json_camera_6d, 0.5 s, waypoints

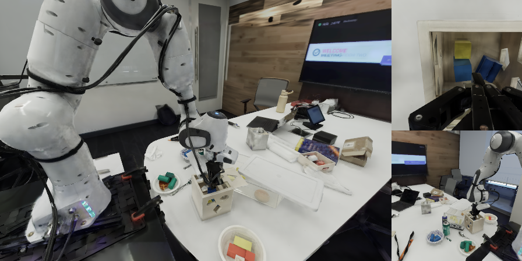R 78 248 700, 1 89 46, -33 -43 84, 0. Camera 649, 0 -90 -44
{"arm": {"position": [0.078, 0.248, 0.700], "rotation": [-0.943, 0.162, -0.289, -0.331, -0.427, 0.841], "gripper": 0.000}}

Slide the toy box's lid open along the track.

{"arm": {"position": [0.103, 0.244, 0.705], "rotation": [-0.944, 0.146, -0.297, -0.331, -0.416, 0.847], "gripper": 0.000}}
